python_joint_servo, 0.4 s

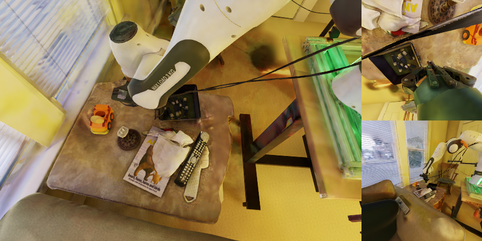R joints 23 69 -26 -87 31 148 86, 662 -25 94, 0 -14 -99, 99 -15 2, 9. Camera 496 383 721, 4 -45 -89, -100 -9 0
arm.servo_j([0.409, 1.201, -0.450, -1.517, 0.541, 2.582, 1.502])
arm.gripper.move(0.009)

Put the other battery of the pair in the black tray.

arm.servo_j([0.189, 1.006, -0.115, -1.994, 0.564, 2.961, 0.927])
arm.gripper.move(0.000)
